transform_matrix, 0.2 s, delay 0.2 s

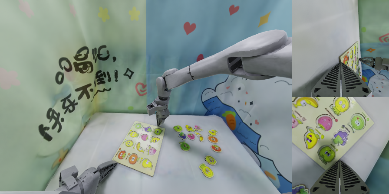R 402 -68 16, 7 2 -100, 91 41 7, 0. L 151 183 13, 72 -48 -51, 42 -28 86, 0. Base. Camera -119 25 584, 84 0 -54, 0 -100 0
right matrix: -0.414 0.907 0.074 0.402 0.910 0.414 0.017 -0.068 -0.015 0.075 -0.997 0.016; gripper: 0.000
left matrix: 0.557 0.419 0.717 0.151 0.831 -0.283 -0.479 0.183 0.002 0.863 -0.506 0.013; gripper: 0.000
base: 0.000 0.000 0.000

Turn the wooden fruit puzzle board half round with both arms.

right matrix: -0.417 0.907 0.048 0.390 0.909 0.417 0.009 -0.081 -0.012 0.047 -0.999 0.015
left matrix: 0.527 0.427 0.735 0.166 0.850 -0.264 -0.456 0.193 -0.001 0.865 -0.502 0.014
